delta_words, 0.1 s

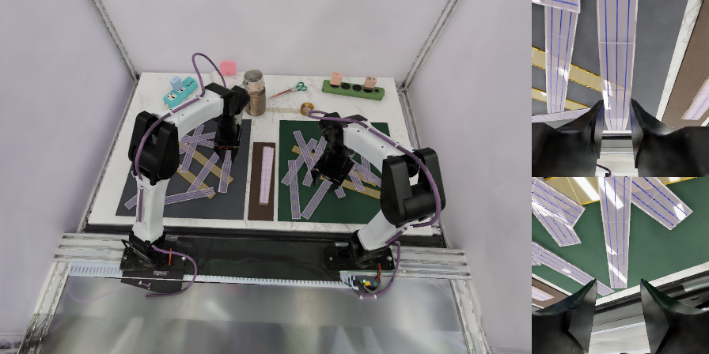R 177 799 415, 0 100 -1, 82 -1 -57, 45. L -134 801 524, -3 100 -1, 99 3 -11, 27. Camera 866, -1 87 49, 100 1 0

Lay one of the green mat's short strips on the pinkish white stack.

R right 0 tipaway 0 open 1 L right 43 up 27 near 29 tipnear 1 ccw 1 tipright 1 close 10
